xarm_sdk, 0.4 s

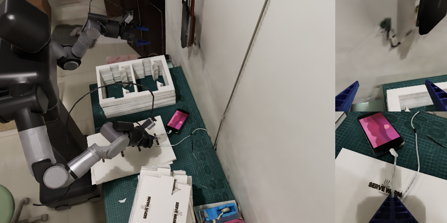R 441 -277 84, 63 25 -73, 40 -92 3, 2. L 537 212 310, 95 -16 -27, -16 -99 1, 103. Camera 366 -827 1201, 14 52 -84, 96 -26 0
right.set_servo_cartesian([441.3, -276.5, 83.7, 177.8, -42.9, 24.8])
right.set_gripper_position(18)
left.set_servo_cartesian([537.1, 212.3, 310.2, 177.1, -74.4, -6.5])
left.set_gripper_position(850)

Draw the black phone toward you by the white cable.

right.set_servo_cartesian([428.1, -264.6, 84.8, 178.9, -42.5, 24.3])
right.set_gripper_position(0)
